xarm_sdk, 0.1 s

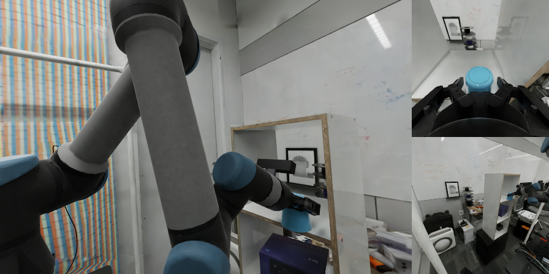R 615 -200 53, 87 4 -50, 5 -100 0, 85. Camera 142 -458 254, 57 82 3, 82 -57 -7
arm.set_servo_cartesian([614.8, -199.8, 53.0, -179.9, -60.1, 2.8])
arm.set_gripper_position(849)

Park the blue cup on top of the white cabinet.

arm.set_servo_cartesian([614.9, -199.5, 52.9, -179.8, -60.0, 2.7])
arm.set_gripper_position(810)
